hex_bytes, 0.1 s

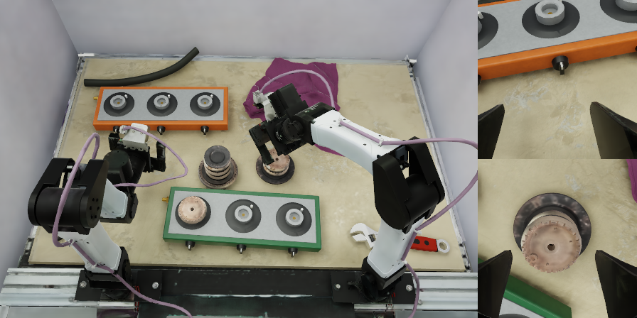R 119 879 519, -25 89 38, 84 1 54, 88. L -243 895 545, 14 22 97, 99 7 -16, 88. Camera 962, 1 87 49, 100 -1 0

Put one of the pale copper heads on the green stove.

7F27F7816800800800000800800800800800800000
